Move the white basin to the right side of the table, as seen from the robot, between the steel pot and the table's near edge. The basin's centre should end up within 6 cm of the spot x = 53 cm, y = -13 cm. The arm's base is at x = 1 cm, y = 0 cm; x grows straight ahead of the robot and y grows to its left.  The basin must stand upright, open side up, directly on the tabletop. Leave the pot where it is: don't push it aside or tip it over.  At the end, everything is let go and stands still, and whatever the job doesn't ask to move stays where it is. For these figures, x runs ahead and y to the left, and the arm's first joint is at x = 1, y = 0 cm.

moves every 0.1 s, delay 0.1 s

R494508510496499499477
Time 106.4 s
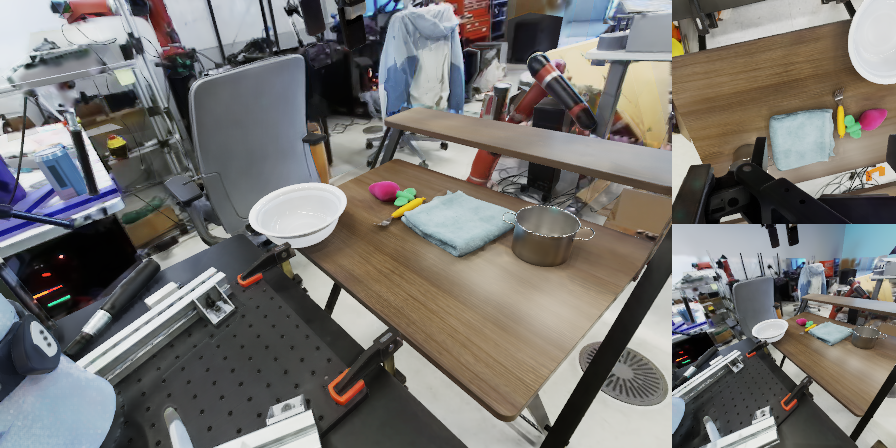C533 R501508354508598518454487588087e400415276

R487516520493499497477
R482523529490499496480
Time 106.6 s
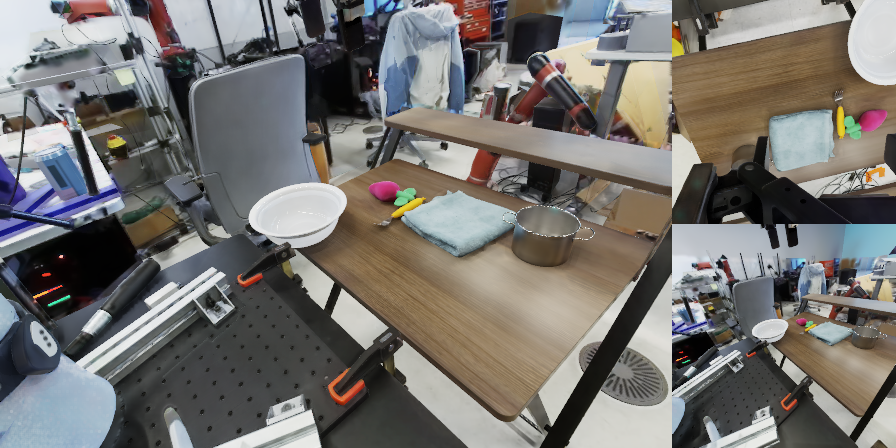C533 R500509355507598517453488588080e400415276

R480527535490499495490
R482527534491500495500
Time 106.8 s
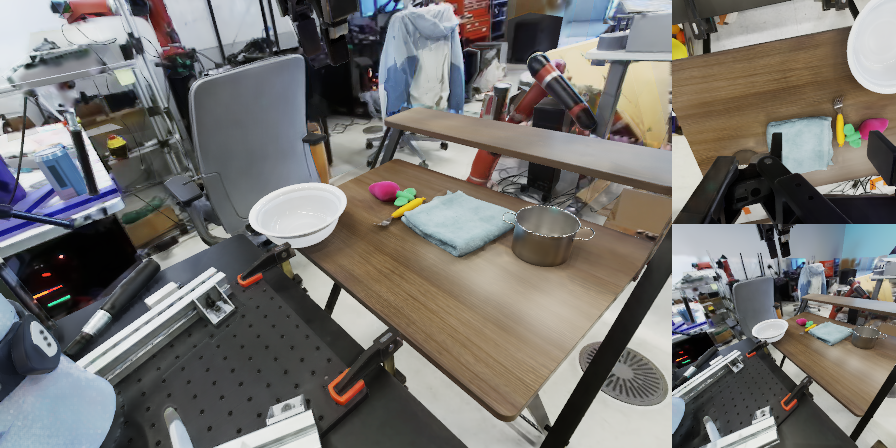C533 R496512359508599513452493588064e401414278

R484527534491500496500
R485527533491500496500
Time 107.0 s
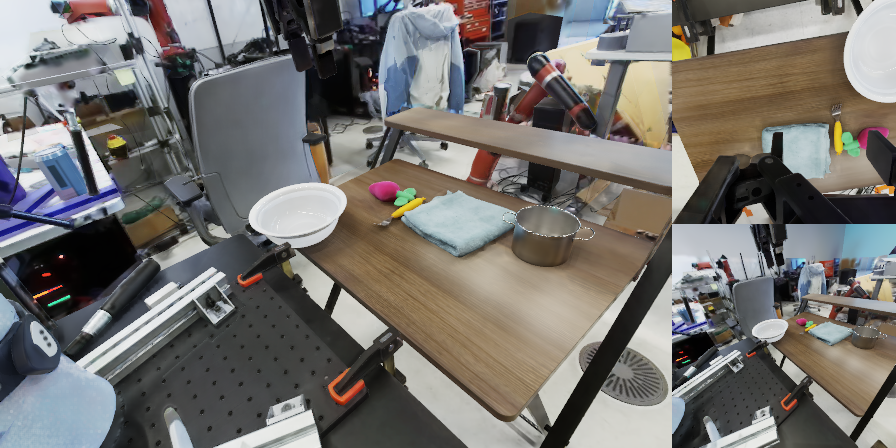C533 R492516364510599508451498587064e402413282

R486525533491500496500
R486524536492500495500
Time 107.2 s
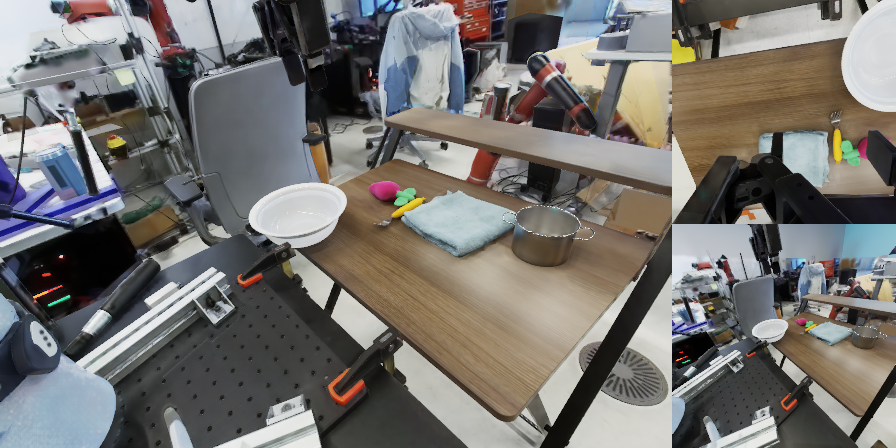C533 R489520368511599504451502587064e404413285

R486524538492500495500
R486524539492500496500
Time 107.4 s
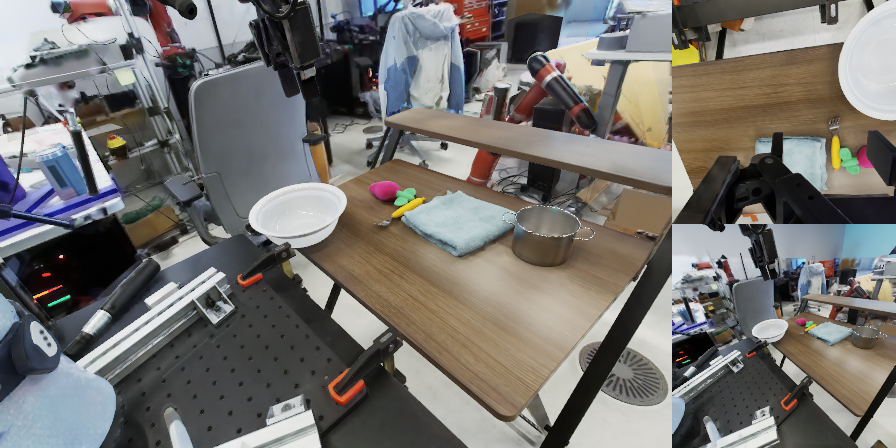C533 R486524373513599499451507587064e407412289

R486524540492500496500
R486525541492500496500
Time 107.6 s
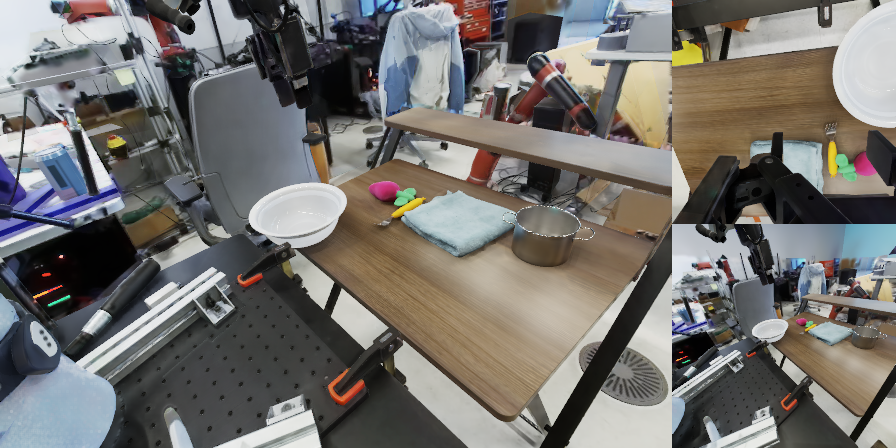C533 R482528377515599495450512586064e410412293

R486525540492500497500
R485525540492500497500
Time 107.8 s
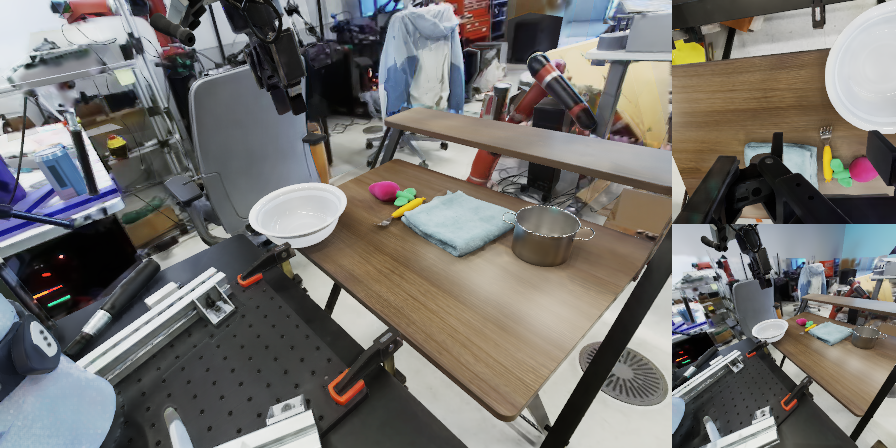C533 R479532383517598492450516585064e414412298

R485525540491500497500
R485524538491500497500
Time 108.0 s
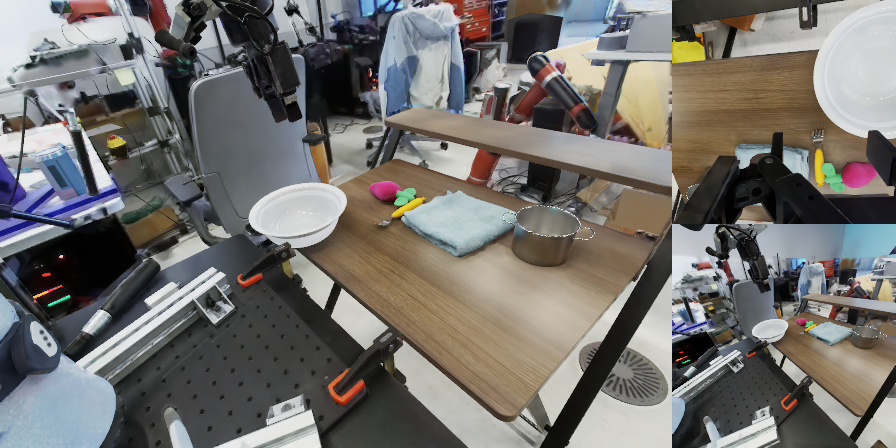C533 R476536388519597489450520584064e418412303

R484525538490500497500
R484526539490500497500
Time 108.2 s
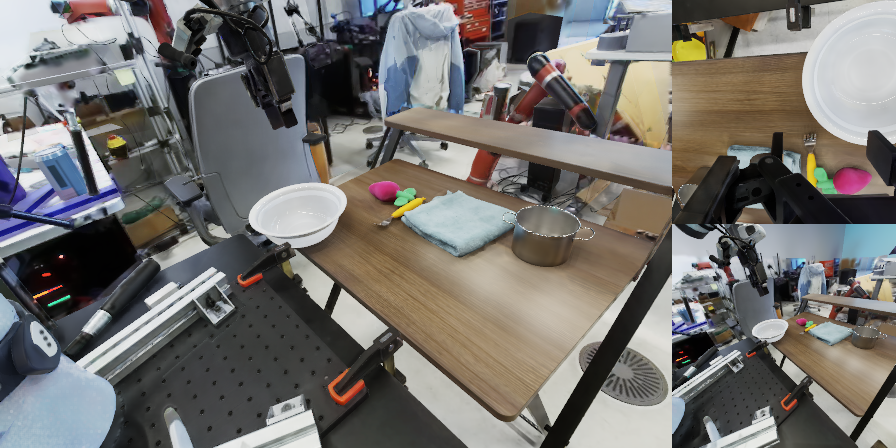C533 R473540393521597485449524583064e423414308

R484526538490501497500
R484527539490501497500
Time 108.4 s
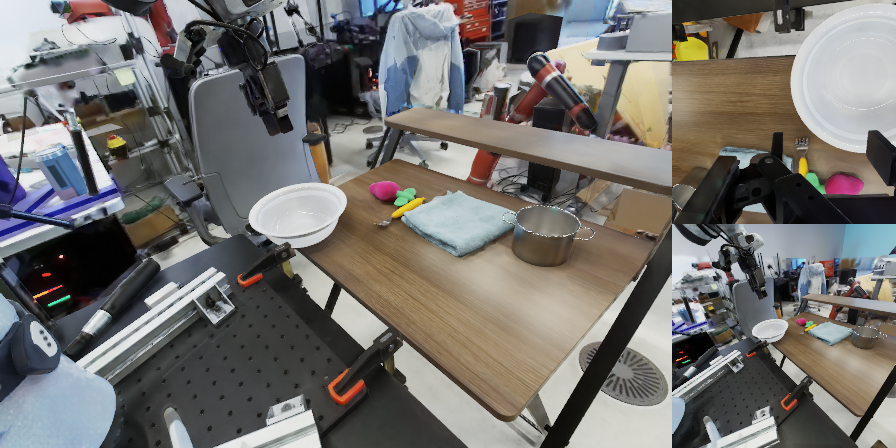C533 R470543398522596481449528581064e428416314

R485528538490501497500
R486528538490501496500
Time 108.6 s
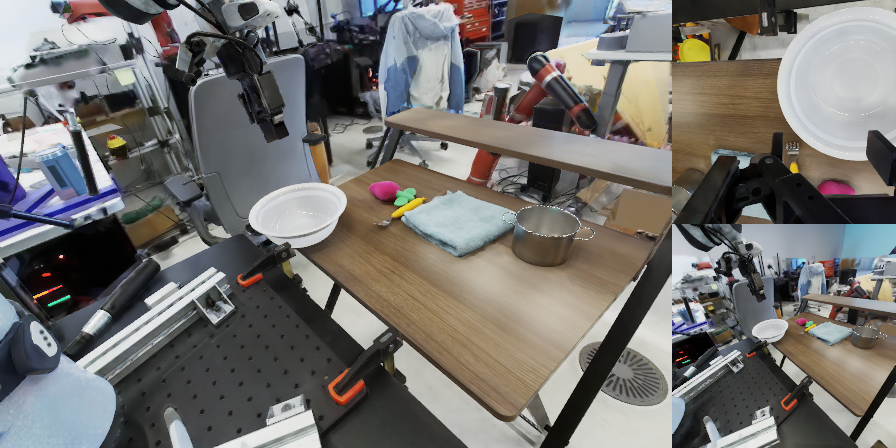C533 R467547403523595477449532580064e433419320

R486529538490501496500
R486530538490501496500
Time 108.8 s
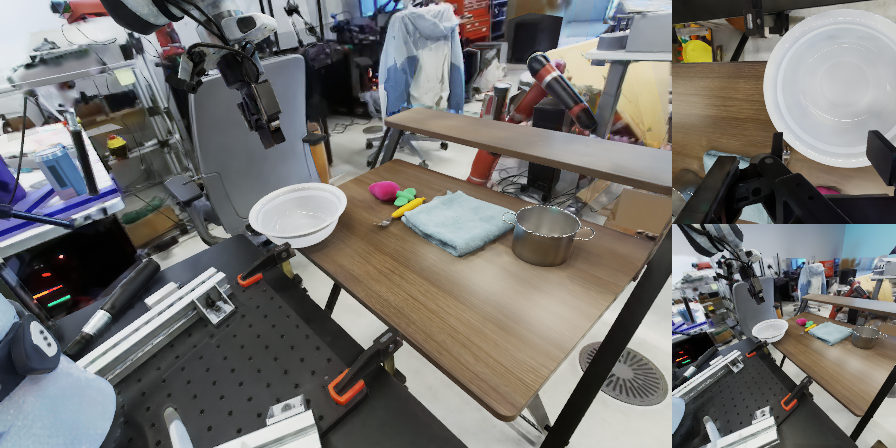C533 R464552407524593473449536578064e437423327

R487530536490500495500
R490532535490500495500
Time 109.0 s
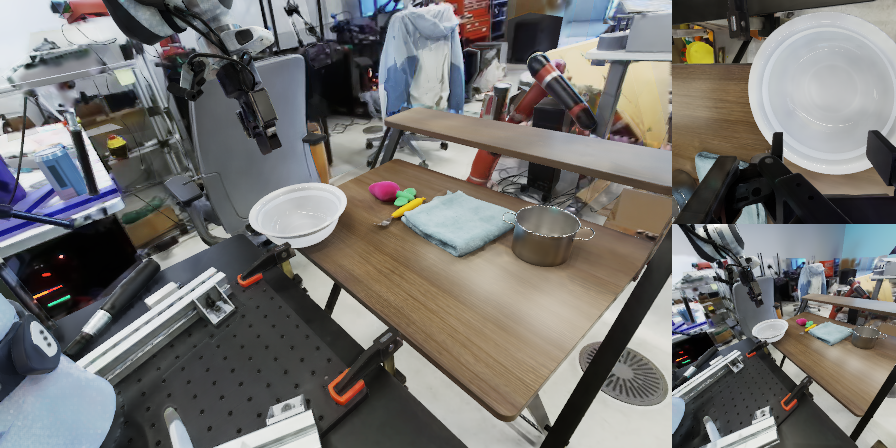C533 R460556412526592469449540576064e440427333

R492532532491501495500
R494529529492501495500
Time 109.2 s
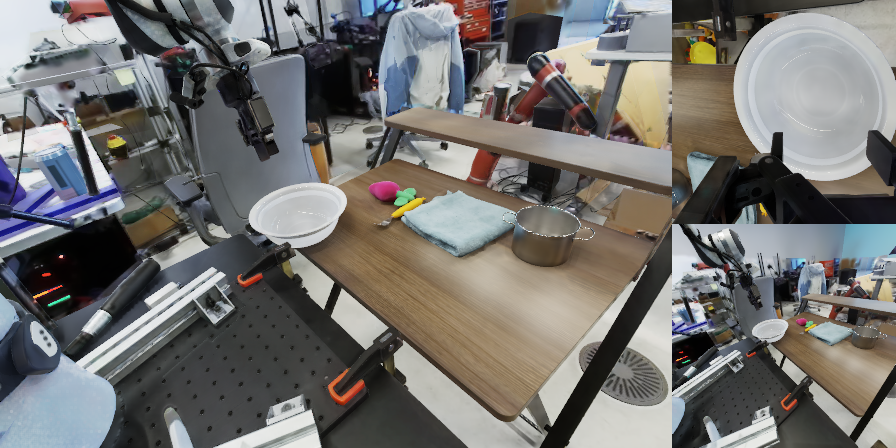C533 R458561416527590466448544574064e441433340

R497525525493501495500
R501515518495501496500
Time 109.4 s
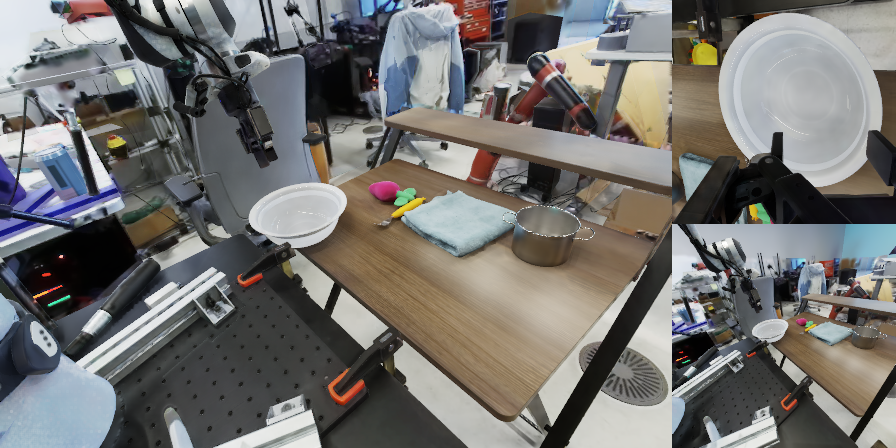C533 R455566420528588463449547572064e442438346

R503512514495501496500
R504509511495501496500
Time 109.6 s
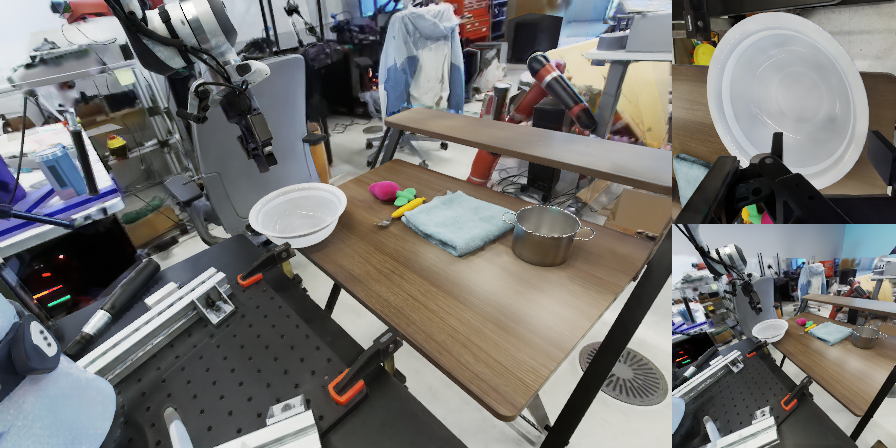C533 R454569422528588461449548571064e442442350

R504508510495500495500
R503507509495500495500
